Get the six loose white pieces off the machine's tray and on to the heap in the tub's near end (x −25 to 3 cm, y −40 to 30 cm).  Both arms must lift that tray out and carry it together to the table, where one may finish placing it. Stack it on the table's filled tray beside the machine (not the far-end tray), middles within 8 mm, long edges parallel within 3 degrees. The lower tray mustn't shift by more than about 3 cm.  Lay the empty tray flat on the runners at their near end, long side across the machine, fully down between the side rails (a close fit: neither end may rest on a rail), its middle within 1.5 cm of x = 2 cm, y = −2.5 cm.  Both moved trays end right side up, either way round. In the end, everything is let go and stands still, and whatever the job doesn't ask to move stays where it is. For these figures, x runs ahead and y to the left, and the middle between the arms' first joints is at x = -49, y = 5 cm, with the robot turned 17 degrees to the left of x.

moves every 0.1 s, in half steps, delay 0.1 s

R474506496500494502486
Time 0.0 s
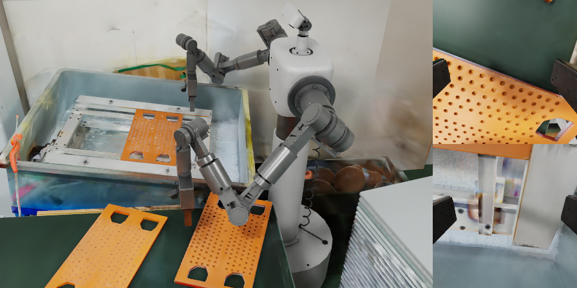C534 R470790760497600499490500599094e504767800 L474778547501600501486499599094e517757527

R452512495502490502486
R434514496502488504476
R422516492501484506479
R422516492503484506476
R424514493503486506480
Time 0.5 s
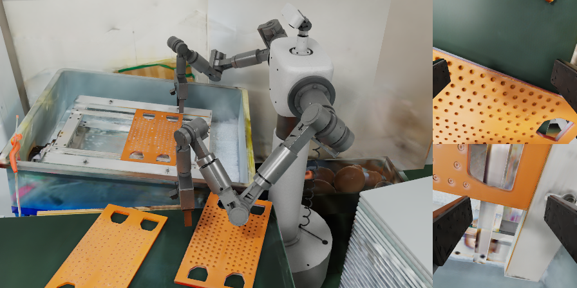C534 R454794758493600500478498597057e501763800 L474778547501600501486500599094e517757527

R431514491502488504479
R438514492502488504484
R444512495502490504484
R450510495500492502488e487498473
R476506498e494506477
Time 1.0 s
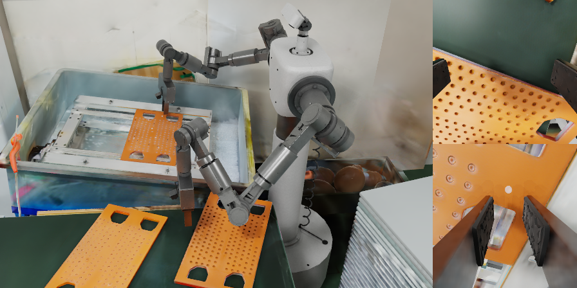C534 R435797756487599501467495594023e496759797 L474778547501600501486500599094e517757527

hold
R504504502
R504502502
R506502503
R504502502
hold
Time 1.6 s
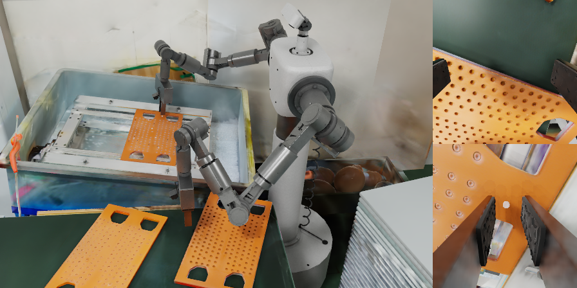C534 R433797756487599500466495594022e495760795 L474778547501600501486500599094e517757527

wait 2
R500516498
R502532498
R500528498
R498518500e508516485
R498508500500500500479e504512484
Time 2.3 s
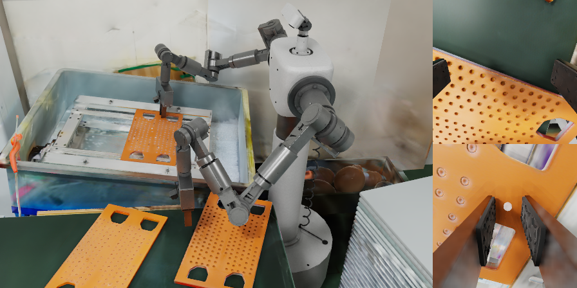C534 R433802756487599500466495594022e497762795 L474778547501600501486500599094e517757527

R500502498500502500479
R504502496
hold
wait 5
R521474492502490500496
R542448484502480500496
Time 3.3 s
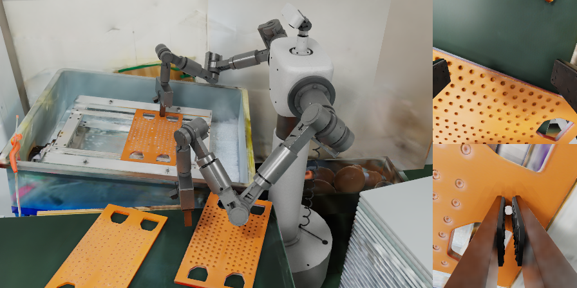C534 R434802756487599501465495594005e497763793 L474778547501600501486500599094e517757527

R568468460506444499496
R588498440512410499496
R595510435512404499496e515526485
R595512433512404499496e512524479
R595514431512404499496
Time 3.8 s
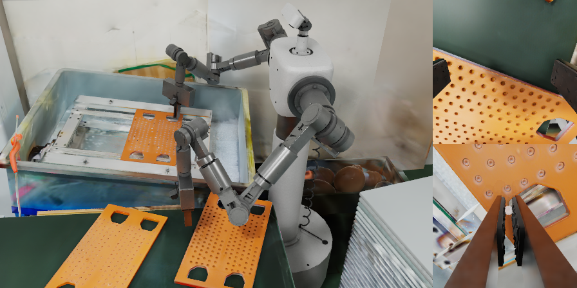C534 R454797742487599501414489550005e498765792 L474778547501600501486500599094e517757527

R593514435512404497496
R593516435514404497496
R591518434515404495496
R589520436515404495496
R589522436517404496496e492508435
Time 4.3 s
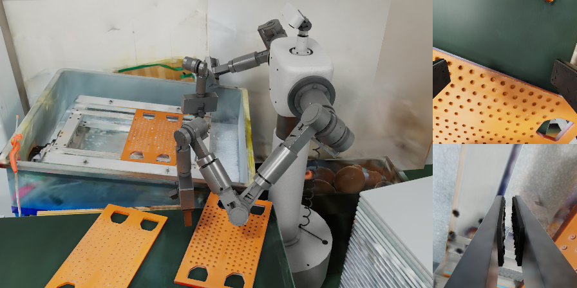C534 R480802724489599503409491458005e497767783 L474778547501600501486500599094e517757527

R589524436519404494496e493510423
R589528434517404494496
R567558448515418495496
R548588462515432495496
R520604482513456495496e539544494
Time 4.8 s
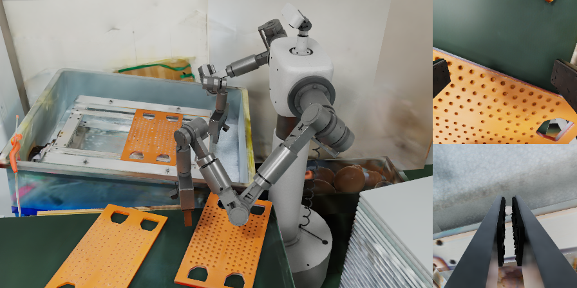C534 R501814709489599510474506404005e496769768 L474778547501600501486500599094e517757527

R498610496510476497496e551554511
R498600502508484497496
R496588502506486499496
R496552502502492500516e538532506
R500520502500500500516e540536500
